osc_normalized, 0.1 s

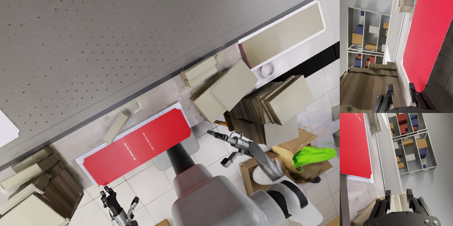R 165 -198 114, 78 63 -4, 15 -13 98, 30. L 141 421 44, 100 0 -9, -9 -27 -96, 31. Camera 522 8 810, -23 -9 -97, -44 -88 19

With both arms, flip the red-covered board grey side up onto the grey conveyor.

[-0.047, 0.046, -0.074, -0.030, -0.033, 0.058, 0.18, -0.028, 0.018, -0.022, 0.055, -0.024, -0.008, 0.18]
